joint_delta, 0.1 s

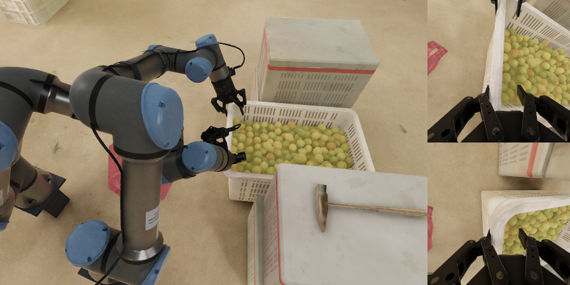R joints -86 -120 -85 -77 64 -11, 664 -269 284, -4 -48 -88, 51 -76 40, 57. L joints -153 -124 -90 -31 115 -85, 470 -376 288, 57 -3 -82, 51 -76 39, 57. Camera 42 -585 1073, 48 32 -82, 56 -83 0

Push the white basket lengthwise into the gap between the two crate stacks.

R494500504500492497499 L498501505504499498499
